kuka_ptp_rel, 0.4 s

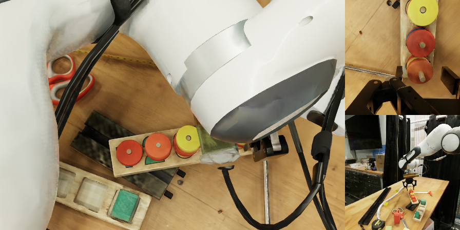R joints 7 33 -19 -93 10 117 25, 646 -111 53, -13 -1 -99, 64 76 -9, 53. Camera 461 -134 677, 20 17 -96, 64 -76 0

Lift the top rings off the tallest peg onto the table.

PTP_REL {A1 -0.76, A2 0.02, A3 0.80, A4 0.18, A5 -0.24, A6 -0.20, A7 0.23}
GRIP(53.1)
